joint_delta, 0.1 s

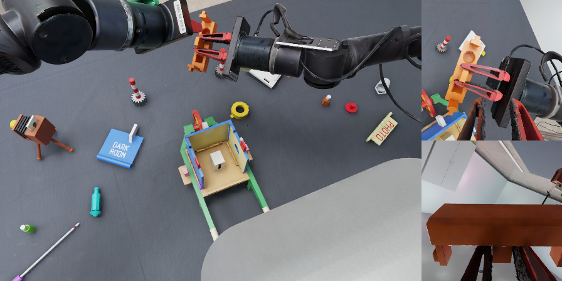R joints 35 136 -57 -76 -38 -135, 544 -67 336, 71 67 -23, -68 56 -46, 15. L joints -57 155 -81 -8 42 -55, 510 -35 412, 28 -74 -61, -48 -66 58, 20. Camera 169 79 783, 37 -16 -91, -40 -92 0

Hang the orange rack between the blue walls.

R503502503499493501485 L506519491564555610501
